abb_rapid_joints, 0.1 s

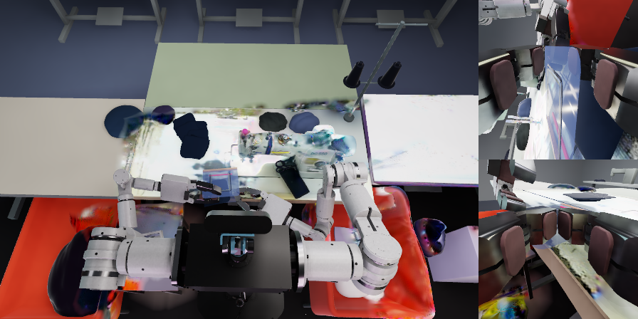R joints -30 92 84 86 -56 -101 -20, 385 29 28, 52 85 -14, 85 -52 -1, 17. L joints -93 -89 78 -99 -82 108 150, 358 111 56, -6 -98 -18, -31 20 -93, 46. Camera -129 -10 1393, 46 2 -89, 2 -100 -1
T_ROB_R: MoveAbsJ [-29.8,91.5,83.8,86.3,-56.2,-100.8,-20.4], vmax, fine, tool0;
T_ROB_R: g_MoveTo 17.0;
T_ROB_L: MoveAbsJ [-92.8,-89.2,77.7,-99.4,-82.2,107.8,149.6], vmax, fine, tool0;
T_ROB_L: g_MoveTo 45.9;

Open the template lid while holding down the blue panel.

T_ROB_L: MoveAbsJ [-96.3,-87.2,78.9,-95.9,-82.8,109.6,150.4], vmax, fine, tool0;
